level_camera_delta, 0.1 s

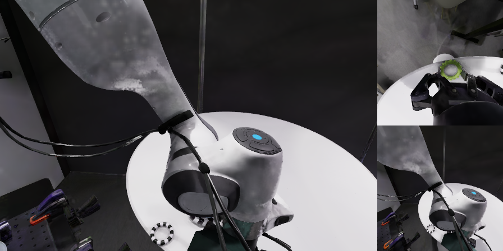R 94 496 243, -1 100 0, -86 -1 52, 65. Camera 503, 0 48 88, 100 0 0

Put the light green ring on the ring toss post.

R498499499500500500460
